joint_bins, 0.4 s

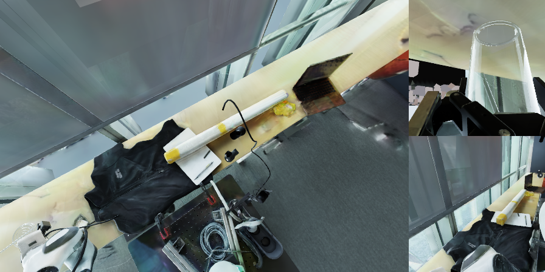R joints 65 80 -32 -69 -20 198 56, 578 648 105, 59 52 -62, -65 76 2, 79. Camera 336 -93 986, 27 -18 -94, -51 -86 2

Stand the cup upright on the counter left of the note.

127 128 130 129 128 127 126 224
